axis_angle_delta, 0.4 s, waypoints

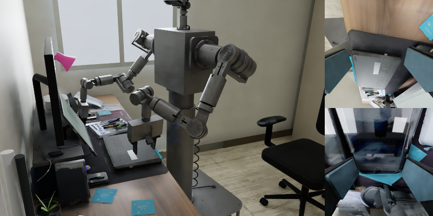R 410 -568 19, 14 -1 -99, 11 99 0, 68. L 330 171 151, -1 -17 -99, 100 1 -1, 82. Base. Camera 856 1205 766, -48 -81 -34, -86 52 0

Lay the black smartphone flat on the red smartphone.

right position: -0.2 -3.7 2.2; rotation: 0.10 0.29 -0.95 2.0; gripper: 5.2
left position: 0.0 0.0 0.0; rotation: 0.01 0.04 1.00 0.1
base: 0.0 0.0 0.0
